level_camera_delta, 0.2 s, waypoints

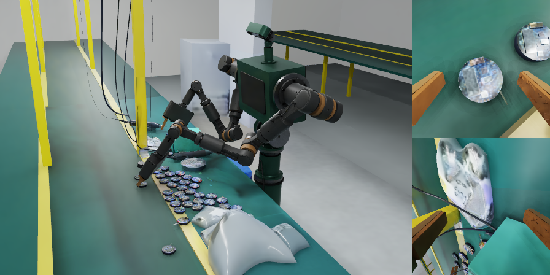R -200 750 2165, -52 83 -19, 79 55 27, 72. L -273 809 1683, -52 84 18, 31 -1 95, 64. Camera 832, 0 34 94, 100 0 0

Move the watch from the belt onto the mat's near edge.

R500500502500500500499 L487472538500492500501
